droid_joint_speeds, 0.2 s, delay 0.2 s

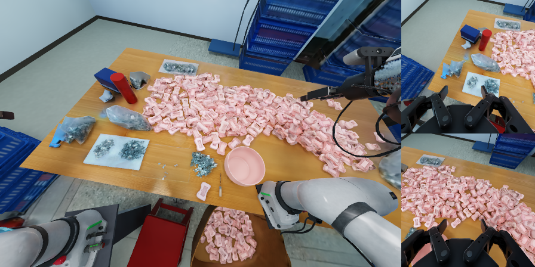R joints -5 -64 -6 -160 -1 124 -9, 348 -534 386, 48 0 -88, -1 -100 0, 90. L joints 3 -63 7 -160 2 123 6, 348 521 381, 46 -2 -89, -1 -100 2, 90. Camera 81 -13 699, 44 -14 -89, -14 -99 8

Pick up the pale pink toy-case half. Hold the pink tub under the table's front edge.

[0.01, -0.08, 0.21, -0.11, 0.11, -0.06, 0.34, 0.00, -0.18, -0.12, -0.29, -0.20, -0.15, -0.03, -0.16, 0.00]
